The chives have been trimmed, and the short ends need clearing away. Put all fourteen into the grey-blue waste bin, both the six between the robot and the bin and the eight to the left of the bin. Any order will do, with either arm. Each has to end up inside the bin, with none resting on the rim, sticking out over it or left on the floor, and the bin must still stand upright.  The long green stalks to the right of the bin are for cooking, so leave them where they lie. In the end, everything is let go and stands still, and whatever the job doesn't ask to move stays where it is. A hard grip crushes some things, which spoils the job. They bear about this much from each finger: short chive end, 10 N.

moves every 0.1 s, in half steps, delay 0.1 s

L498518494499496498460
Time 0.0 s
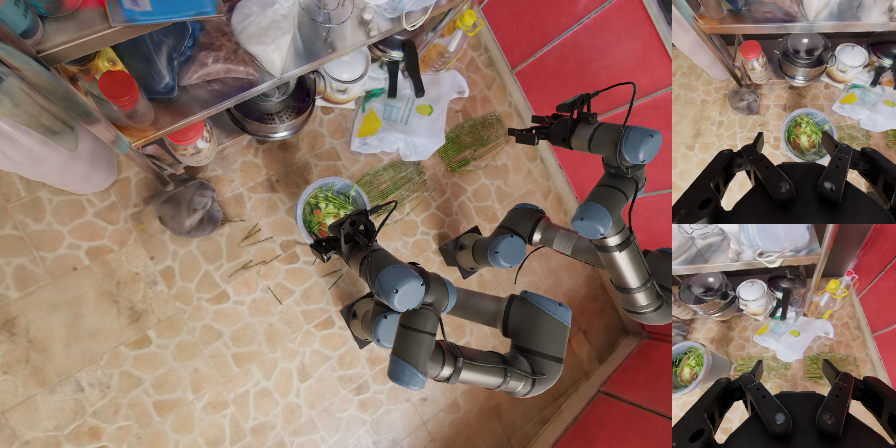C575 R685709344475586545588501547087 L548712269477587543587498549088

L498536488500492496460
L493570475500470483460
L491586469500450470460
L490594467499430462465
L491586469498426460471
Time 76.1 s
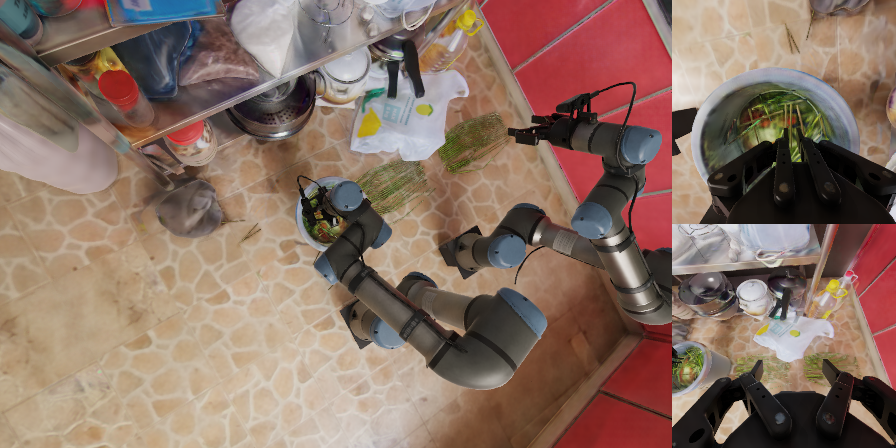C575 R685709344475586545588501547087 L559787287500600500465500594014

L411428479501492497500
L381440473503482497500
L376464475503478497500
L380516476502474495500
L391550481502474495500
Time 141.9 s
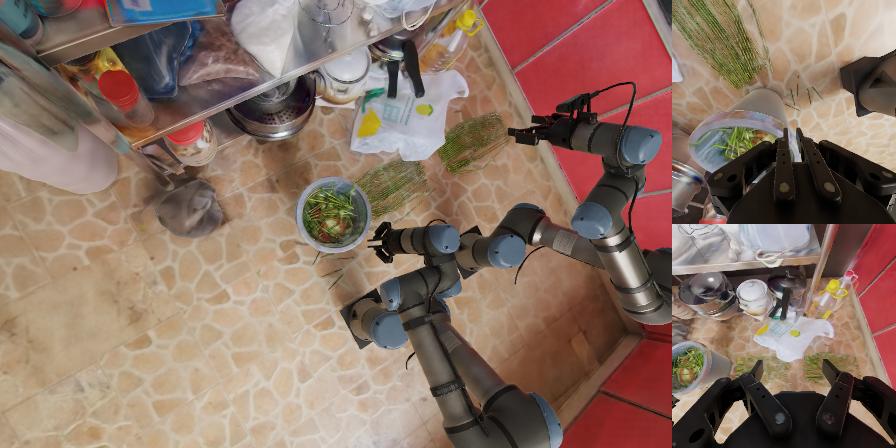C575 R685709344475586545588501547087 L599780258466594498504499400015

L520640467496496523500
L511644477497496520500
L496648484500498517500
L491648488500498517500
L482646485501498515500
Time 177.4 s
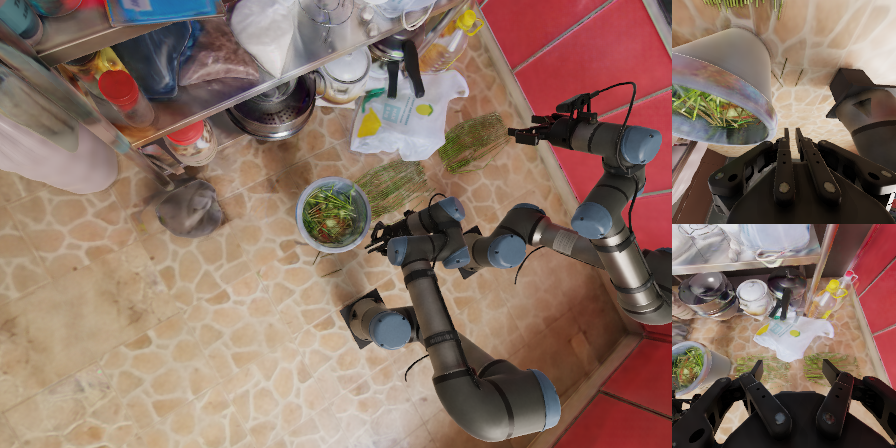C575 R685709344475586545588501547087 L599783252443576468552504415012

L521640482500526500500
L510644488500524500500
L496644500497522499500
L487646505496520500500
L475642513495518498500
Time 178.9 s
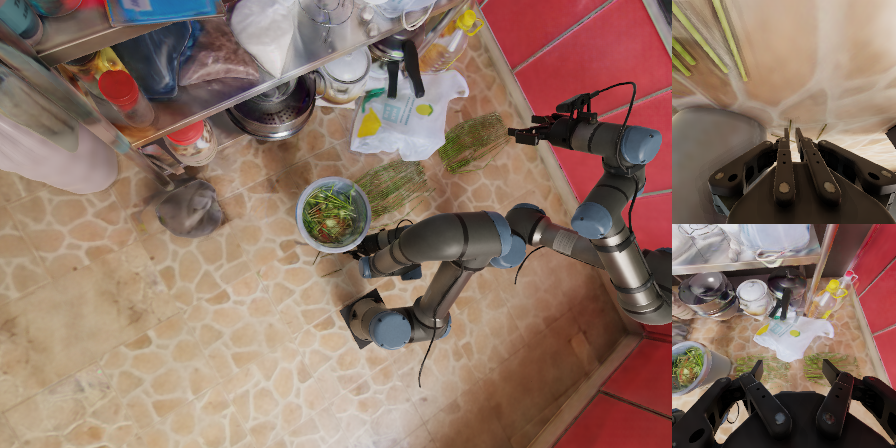C575 R685709344475586545588501547087 L593844254438576482528500404012

hold
L489512498
L476524494
L473530491
L482524492
L492516496
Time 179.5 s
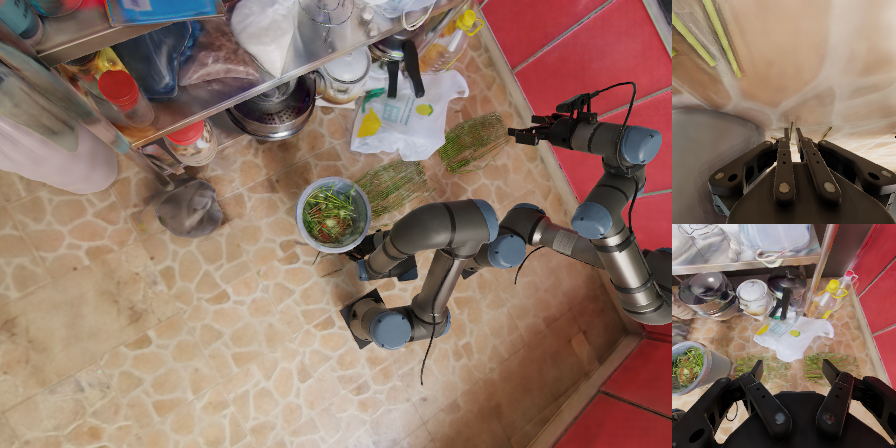C575 R685709344475586545588501547087 L589848253438576482528501404012

L497512497
L500506500
L500504500
hold
hold
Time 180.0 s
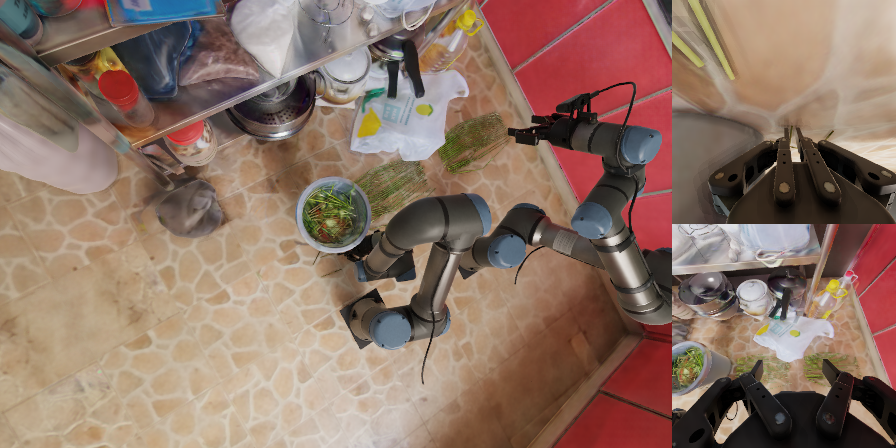C575 R685709344475586545588501547087 L589850253438576482528500404012

hold
hold
L500502500500500500490
L500502500500500500490
L500502500500500500490
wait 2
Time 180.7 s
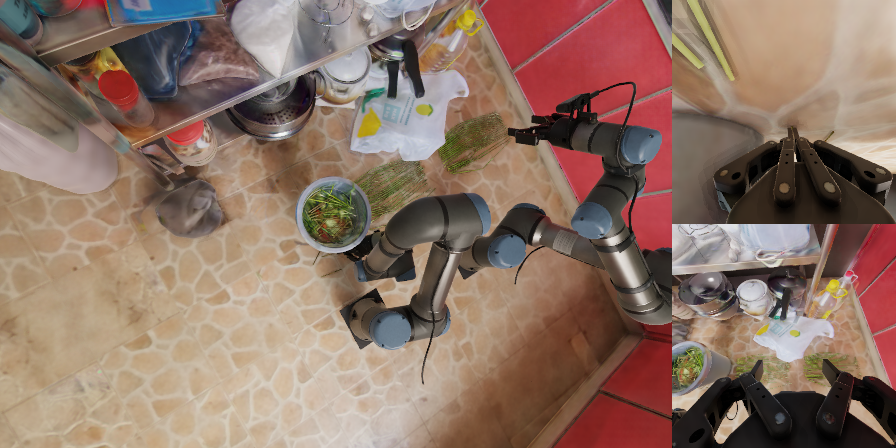C575 R685709344475586545588501547087 L589850253438576482528500404002

hold
L500498500
hold
L501496497
L505496496
L510496492
L513498489
L514500486
L516500486
L517500483
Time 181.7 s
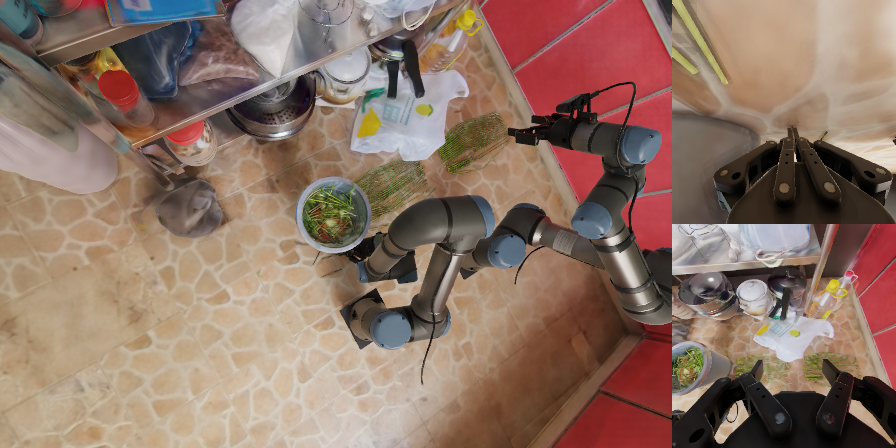C575 R685709344475586545588501547087 L591849251438576482528500404002

L517500483
L514500486
L511500490
L506498493
hold
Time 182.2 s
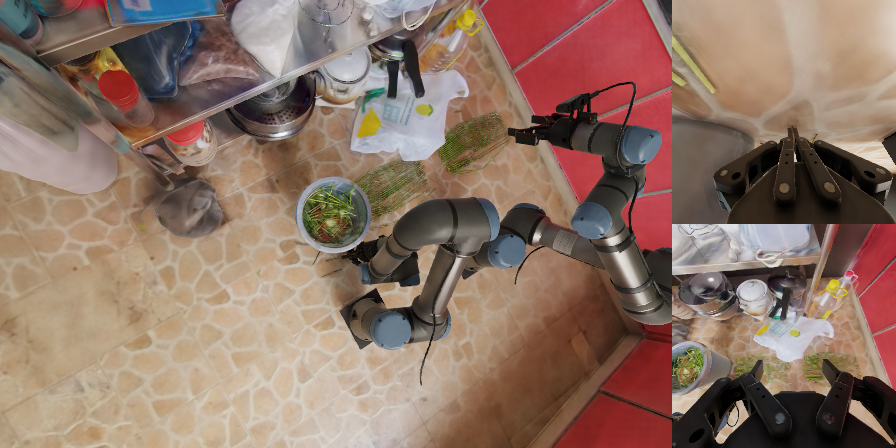C575 R685709344475586545588501547087 L594850248438576482528500404002

hold
hold
hold
L500500500500500500514
L500500500500500500510
L491498499500500500510
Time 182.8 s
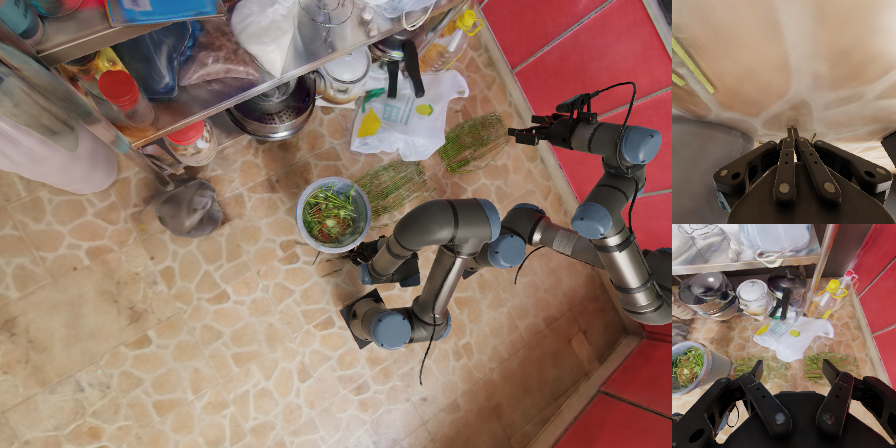C575 R685709344475586545588501547087 L594849248438576482528500404009

L483496495
L469496490
L461498487
L459502487
L464504488
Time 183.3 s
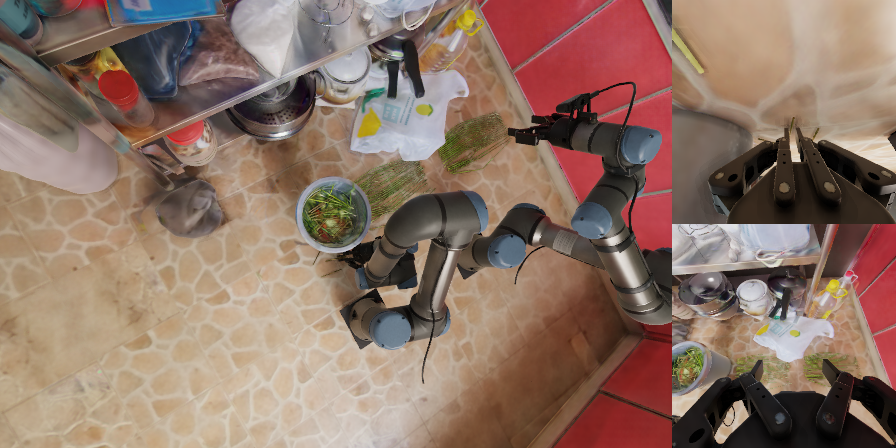C575 R685709344475586545588501547087 L588849246438576482528501404012

L478506491
L489506493
L499504498
L499504498
hold
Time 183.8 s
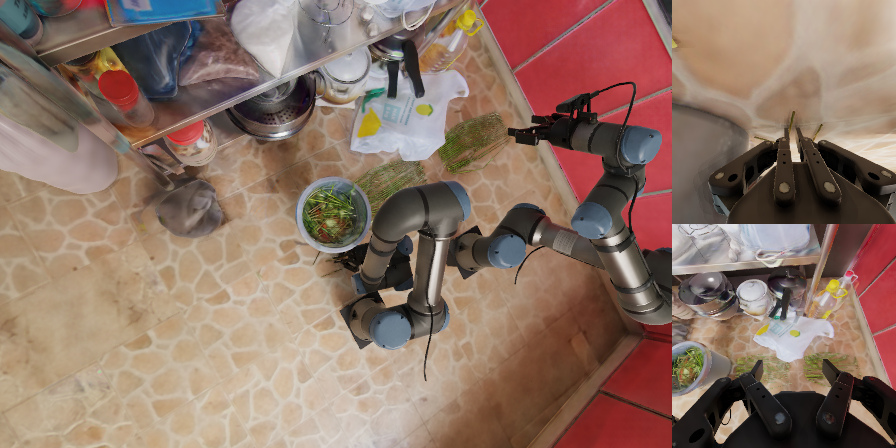C575 R685709344475586545588501547087 L585850245438576482528500404012

hold
hold
hold
L500502500500500500490
L500502500500500500490
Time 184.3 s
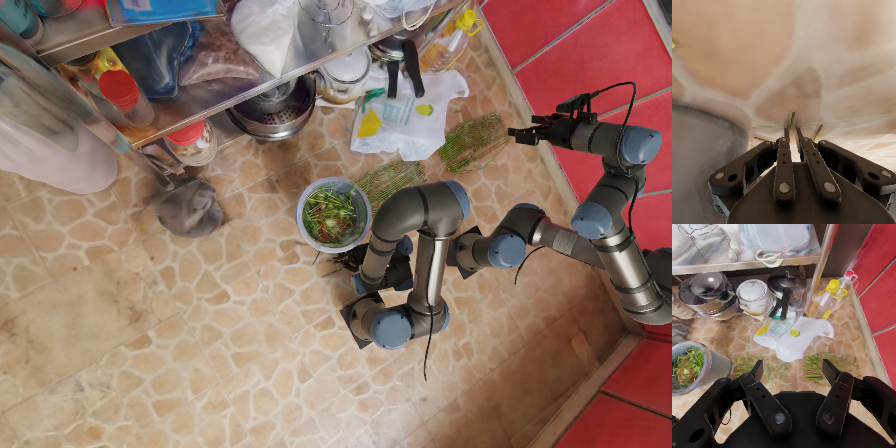C575 R685709344475586545588501547087 L585850245438576482528500404012

L500502500500500500490
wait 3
L500498500
hold
L500494500
L500492500
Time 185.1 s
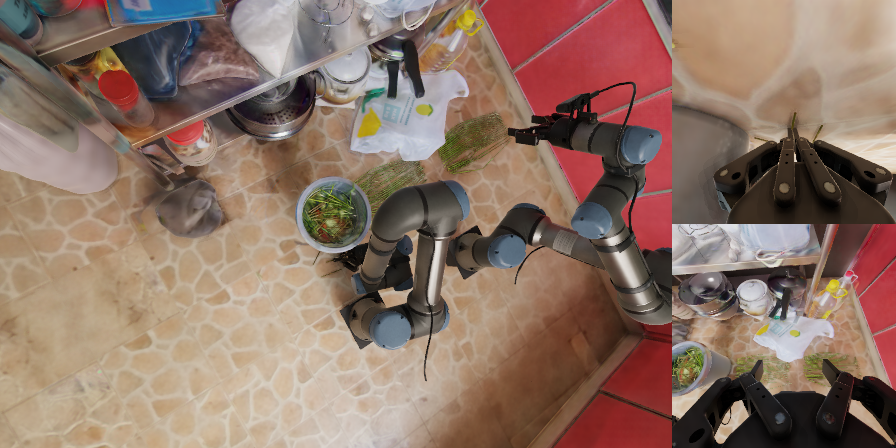C575 R685709344475586545588501547087 L585850245438576482528500404002

L500492500
L500494500
L502496499
hold
hold
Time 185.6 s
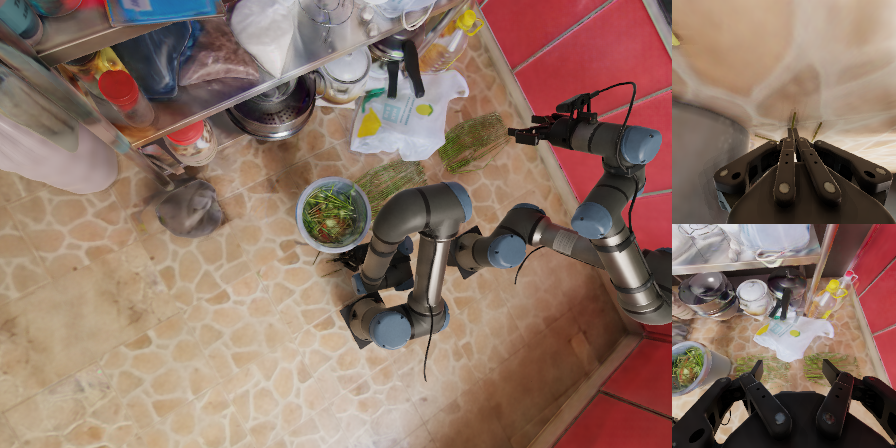C575 R685709344475586545588501547087 L585849245438576482528500404002

hold
hold
L500490500
L502480499
L516462496
L530450493
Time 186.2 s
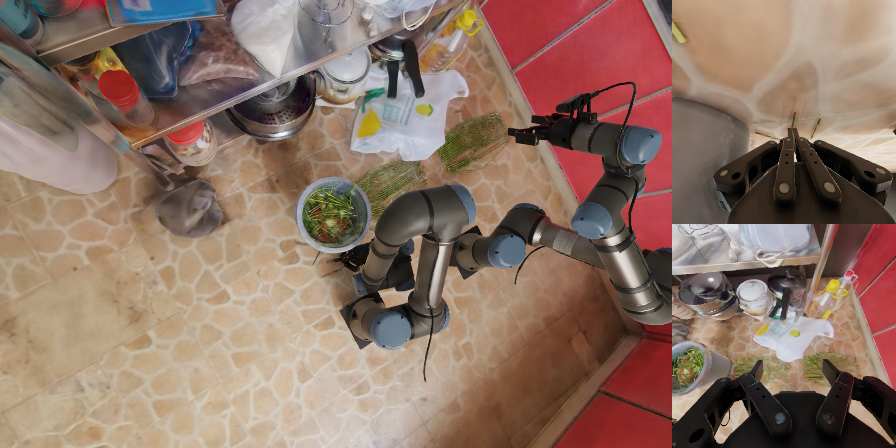C575 R685709344475586545588501547087 L586846245438576482528500404002

L538450493
L534458494
L521458494
L511450496
L507412491
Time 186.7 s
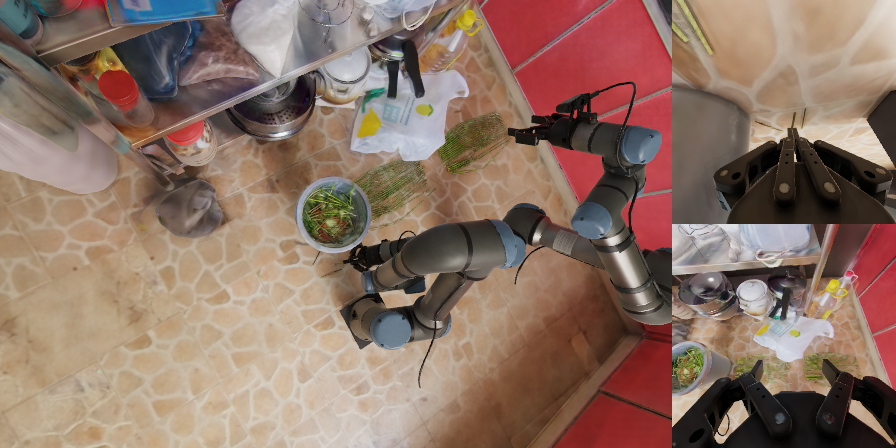C575 R685709344475586545588501547087 L592836243438576482528500404002

L510378486
L510348486
L507344489
L494344502
L485344512
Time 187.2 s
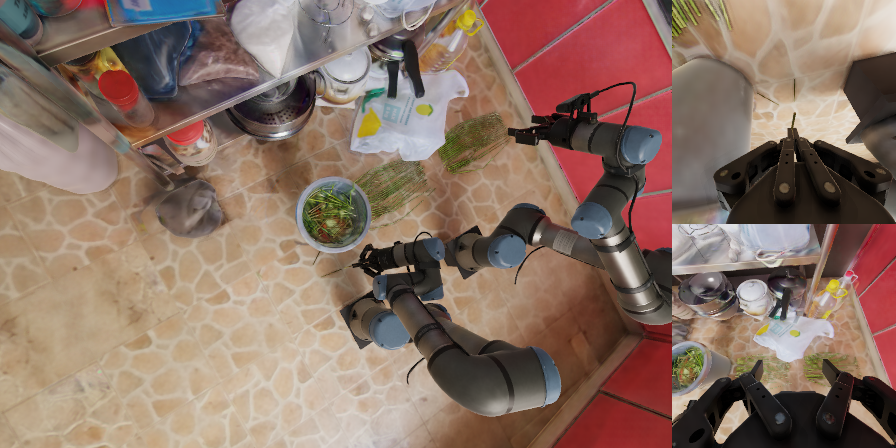C575 R685709344475586545588501547087 L594807240438576482528500404002

L464350530
L455354544
L438386568
L434412582
L433466597
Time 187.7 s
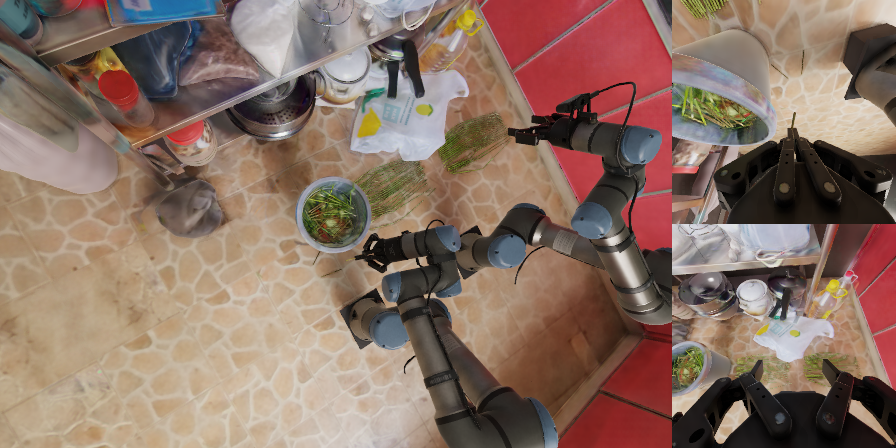C575 R685709344475586545588501547087 L584776249438576482528501404002

L439500606
L459550596
L475570582
L495568549
L502550529
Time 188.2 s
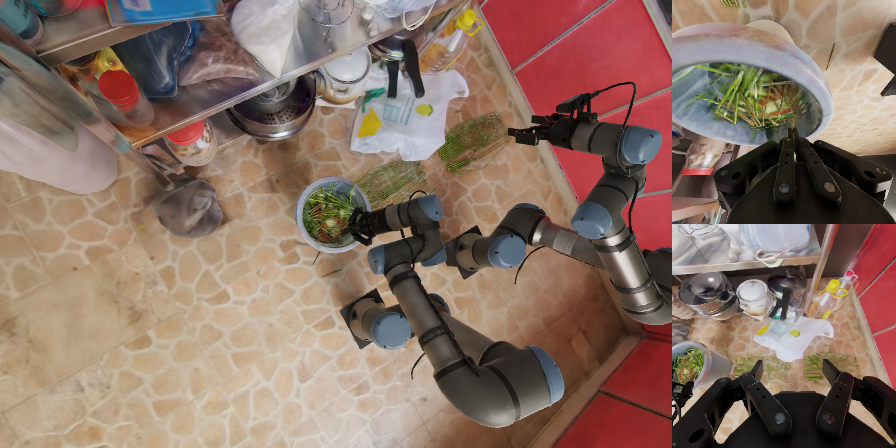C575 R685709344475586545588501547087 L574781270438576482528500404002

L504522511
L503512503
hold
hold
hold
L500500500500500500514
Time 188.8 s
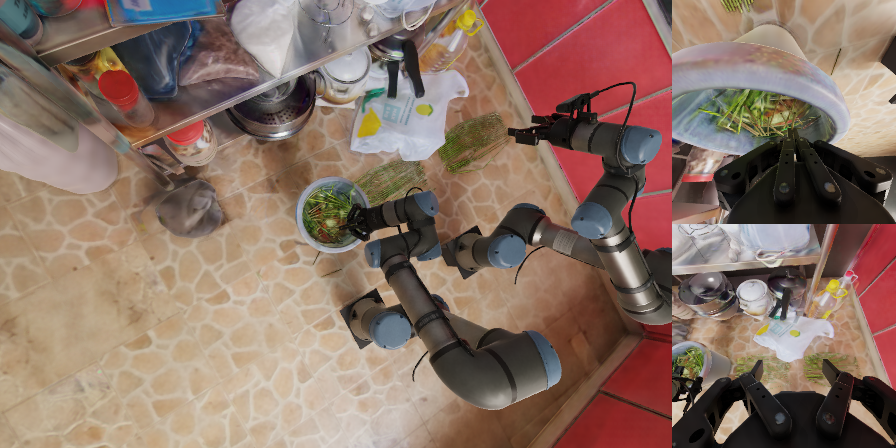C575 R685709344475586545588501547087 L575786272438576482528500404002

L500500500500500500510
L494486489500500500510
L486474480
L472452448495518487500
L464440424490536474500
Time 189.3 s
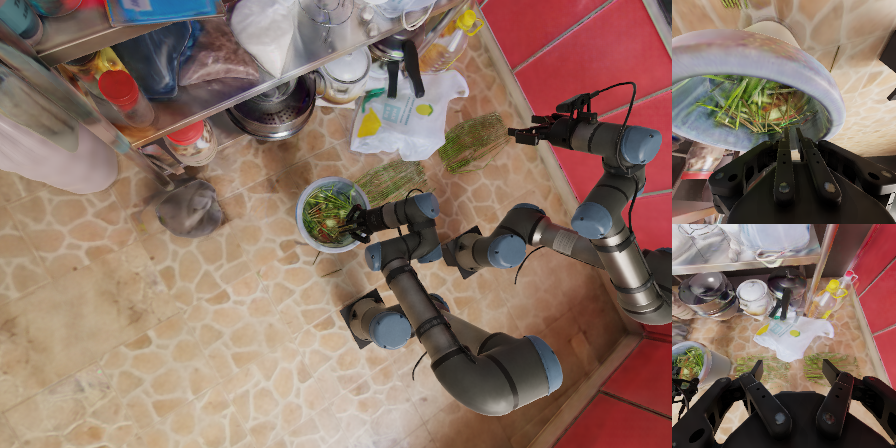C575 R685709344475586545588501547087 L573783270438577482528500404012

L461446412487554464500
L465464417489558464500
L473488431490560467500
L478494440493556470500
L483508453497554475500
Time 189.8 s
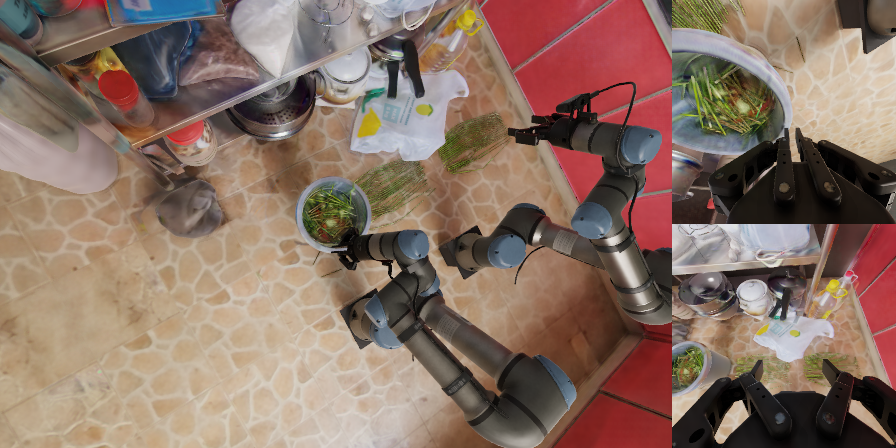C575 R685709344475586545588501547087 L566775252455589497486490402012

L484512457500552477500
L486524462501552480500
L489526466502552482500
L492540471505556483500
L490546474506560483500
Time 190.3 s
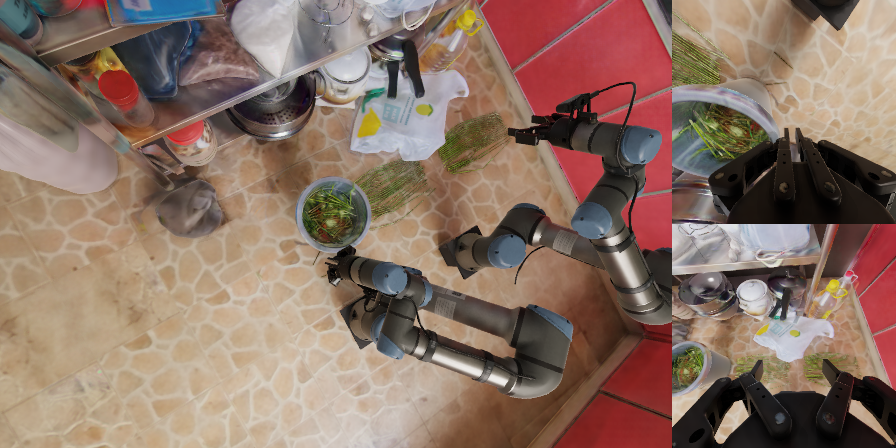C575 R685709344475586545588501547087 L563780243475596514442497419012

L492564479512568485500
L493574481516572486500
L498588488522576490500
L500594494524576491500
L503600501531576497500
